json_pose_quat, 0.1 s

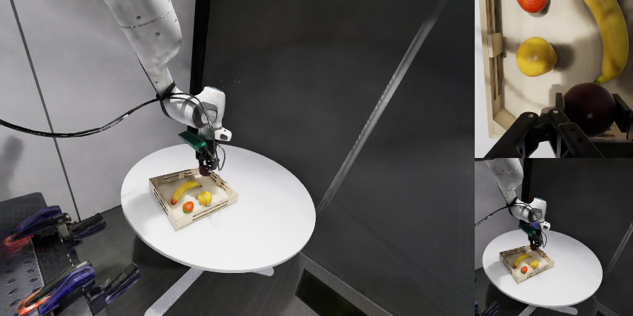R 658 7 130, 1 0 -100, 14 99 0, 52. Camera 194 -429 532, 77 47 -44, 59 -78 20
{"arm": {"position": [0.658, 0.007, 0.130], "rotation": [0.003, 0.069, 0.998, 0.000], "gripper": 0.052}}

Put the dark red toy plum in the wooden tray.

{"arm": {"position": [0.695, -0.008, 0.074], "rotation": [0.002, 0.069, 0.998, 0.001], "gripper": 0.012}}
